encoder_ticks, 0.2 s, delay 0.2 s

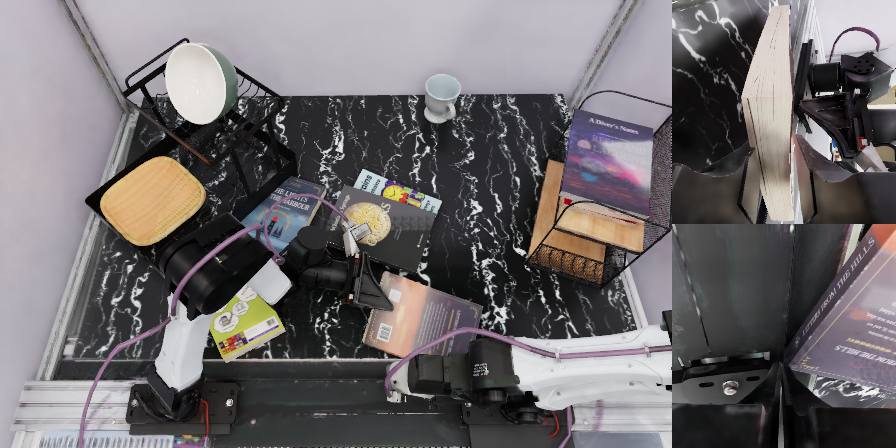R joints 87 55 26 -54 10 -7, 37 -201 33, 18 12 -98, 98 5 19, 0. L joints -44 119 39 60 51 -58, 181 -72 58, -11 -97 -22, -30 -18 94, 24. Camera -172 10 975, 50 1 -86, 1 -100 -1
3034,2669,2339,1437,2156,1966,0,1547,3402,2492,2725,2629,1387,24

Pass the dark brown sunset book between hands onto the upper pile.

3029,2689,2460,1345,2189,1985,13,1550,3390,2495,2717,2631,1391,0
